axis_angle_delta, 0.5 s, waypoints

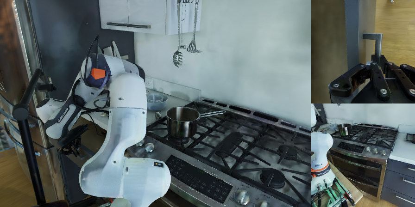R 569 72 -70, 8 -29 -95, -33 89 -30, 13. Camera -466 156 645, 80 -44 -41, -48 -88 0

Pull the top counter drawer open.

position: -1.9 6.4 -0.7; rotation: 0.98 0.20 0.05 11.0; gripper: 0.0
